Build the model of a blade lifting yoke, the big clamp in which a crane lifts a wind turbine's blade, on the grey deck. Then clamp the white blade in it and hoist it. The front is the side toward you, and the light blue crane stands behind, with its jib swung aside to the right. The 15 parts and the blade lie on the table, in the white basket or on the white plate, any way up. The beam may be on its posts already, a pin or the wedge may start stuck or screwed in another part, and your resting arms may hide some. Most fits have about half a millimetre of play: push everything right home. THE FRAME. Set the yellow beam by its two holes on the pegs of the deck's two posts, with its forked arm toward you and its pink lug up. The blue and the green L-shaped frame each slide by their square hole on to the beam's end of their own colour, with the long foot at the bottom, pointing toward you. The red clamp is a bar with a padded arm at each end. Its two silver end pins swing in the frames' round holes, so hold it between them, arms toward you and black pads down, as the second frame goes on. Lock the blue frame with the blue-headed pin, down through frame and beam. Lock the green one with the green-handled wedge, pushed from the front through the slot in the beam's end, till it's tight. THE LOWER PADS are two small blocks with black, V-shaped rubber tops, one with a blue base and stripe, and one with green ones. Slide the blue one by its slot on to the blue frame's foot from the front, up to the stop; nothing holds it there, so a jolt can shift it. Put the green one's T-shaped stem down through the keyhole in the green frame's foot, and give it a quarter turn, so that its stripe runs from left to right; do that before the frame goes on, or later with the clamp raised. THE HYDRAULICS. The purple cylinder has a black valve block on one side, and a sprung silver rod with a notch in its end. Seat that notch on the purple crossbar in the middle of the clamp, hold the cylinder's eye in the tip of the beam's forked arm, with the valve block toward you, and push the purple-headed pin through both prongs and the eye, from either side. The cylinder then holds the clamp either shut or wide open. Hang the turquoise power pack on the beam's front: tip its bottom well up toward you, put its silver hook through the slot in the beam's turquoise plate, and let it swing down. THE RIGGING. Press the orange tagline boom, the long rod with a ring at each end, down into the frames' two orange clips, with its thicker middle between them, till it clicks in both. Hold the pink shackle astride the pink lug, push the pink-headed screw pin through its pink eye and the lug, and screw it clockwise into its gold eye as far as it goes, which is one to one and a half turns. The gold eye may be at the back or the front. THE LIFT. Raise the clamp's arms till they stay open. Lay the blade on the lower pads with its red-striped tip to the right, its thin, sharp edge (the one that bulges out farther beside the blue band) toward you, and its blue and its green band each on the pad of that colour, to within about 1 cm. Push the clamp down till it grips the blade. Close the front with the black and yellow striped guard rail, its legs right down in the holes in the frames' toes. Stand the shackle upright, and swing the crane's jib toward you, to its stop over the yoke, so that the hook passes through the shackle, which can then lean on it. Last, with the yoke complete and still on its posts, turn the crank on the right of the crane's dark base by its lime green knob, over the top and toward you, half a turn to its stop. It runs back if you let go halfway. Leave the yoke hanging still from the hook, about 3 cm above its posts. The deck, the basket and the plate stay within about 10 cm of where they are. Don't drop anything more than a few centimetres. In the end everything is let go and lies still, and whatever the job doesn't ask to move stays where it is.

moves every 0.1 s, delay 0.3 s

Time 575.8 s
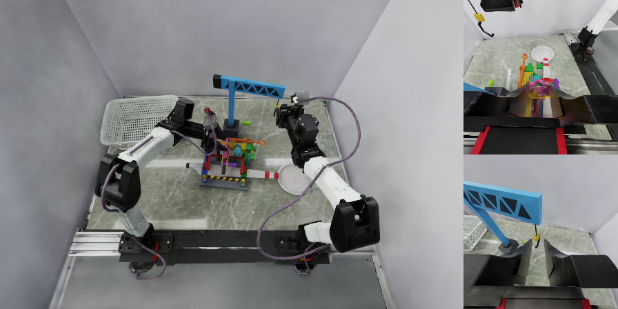C560 R554664398481501598598500519028 L504684366597521487487499401045

R496496498
R497496498
R499497498
R500498499
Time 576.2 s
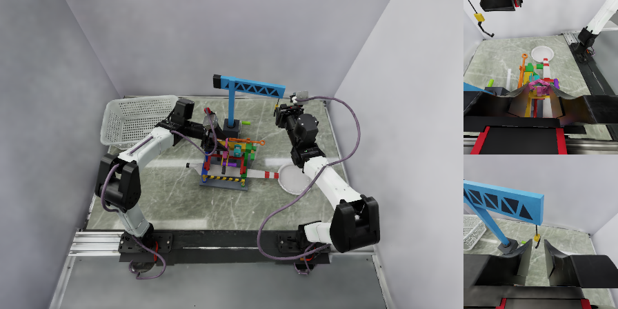C560 R553664397480501598598499520028 L504684366597521487487499401045

R501498499
R501498499
R501498499
hold
hold
